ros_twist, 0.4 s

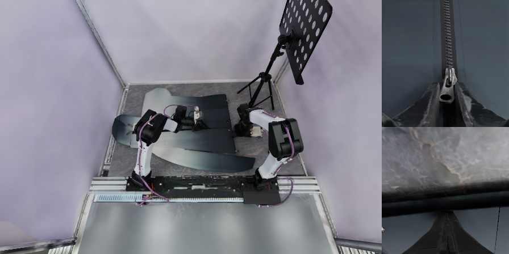R 280 -205 27, -2 4 -100, -100 10 3, 0. L 347 -37 34, 0 -97 -24, -100 0 2, 11. Camera -174 23 944, 50 3 -87, 1 -100 -3

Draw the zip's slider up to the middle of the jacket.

right_twist: {linear: {x: 0.000, y: 0.000, z: 0.001}, angular: {x: 0.00, y: 0.00, z: 0.00}}
right_gripper: {position: 0.000}
left_twist: {linear: {x: -0.004, y: 0.112, z: 0.000}, angular: {x: 0.00, y: 0.00, z: 0.00}}
left_gripper: {position: 0.000}
